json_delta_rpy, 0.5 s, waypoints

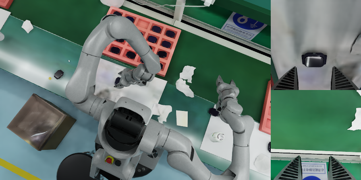R 456 -367 173, 71 3 -71, -5 100 0, 61. L 236 201 50, -7 49 -87, -99 -14 0, 76. Camera -70 -63 1392, 21 10 -97, 41 -91 -1

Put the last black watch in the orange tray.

{"right": {"position": {"x": 0.0, "y": 0.0, "z": -0.1}, "rotation": {"roll": 0.0, "pitch": 0.0, "yaw": 0.1}, "grip": 0.52}, "left": {"position": {"x": 0.7, "y": -0.9, "z": -24.6}, "rotation": {"roll": 0.0, "pitch": 0.0, "yaw": -0.6}, "grip": 0.63}}
